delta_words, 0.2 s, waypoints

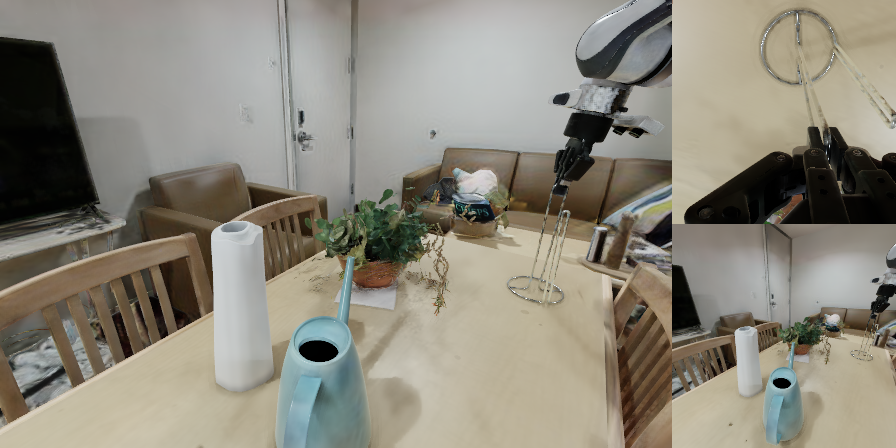R 509 192 725, -16 99 4, -26 0 -97, 6. Camera 458, 0 35 94, 100 0 0

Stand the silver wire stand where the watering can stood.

R right 1 up 1 near 2 cw 1 open 40
